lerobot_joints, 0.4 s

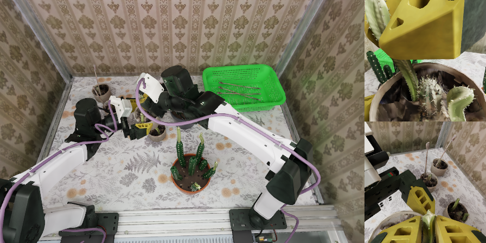R joints 46 97 93 -24 -11 -18, 329 90 314, 46 75 -48, 89 -42 19, 11. L joints -12 75 39 25 58 10, 307 92 254, 33 -94 -10, -94 -33 0, 82. Camera -91 -12 840, 54 -3 -84, -3 -100 2
{"right_j1.pos": 46.3, "right_j2.pos": 97.3, "right_j3.pos": 93.2, "right_j4.pos": -24.2, "right_j5.pos": -10.8, "right_j6.pos": -18.3, "right_grip.pos": 11, "left_j1.pos": -12.3, "left_j2.pos": 75.4, "left_j3.pos": 39.3, "left_j4.pos": 25.1, "left_j5.pos": 57.7, "left_j6.pos": 10.0, "left_grip.pos": 88}

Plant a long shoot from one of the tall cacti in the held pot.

{"right_j1.pos": 46.3, "right_j2.pos": 98.2, "right_j3.pos": 92.4, "right_j4.pos": -24.0, "right_j5.pos": -10.8, "right_j6.pos": -18.4, "right_grip.pos": 7, "left_j1.pos": -12.3, "left_j2.pos": 75.4, "left_j3.pos": 39.3, "left_j4.pos": 25.1, "left_j5.pos": 57.7, "left_j6.pos": 10.0, "left_grip.pos": 76}
